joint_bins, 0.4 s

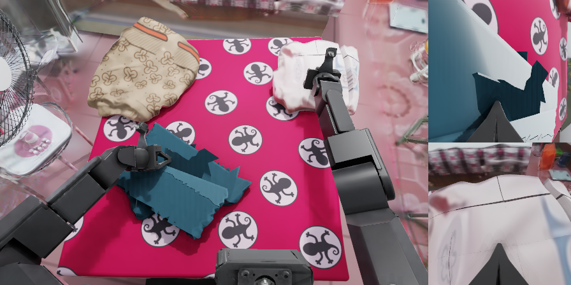R joints -54 12 25 -29 -29 -9 19, 749 -286 109, 87 -11 -48, -13 -99 -2, 0. L joints 29 -49 -49 94 98 12 -44, 427 203 66, 30 -64 -71, -12 -76 64, 0. Camera 85 44 849, 46 2 -89, 3 -100 -1

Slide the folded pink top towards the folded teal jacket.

153 127 124 79 140 121 152 0 128 128 128 129 128 128 129 0
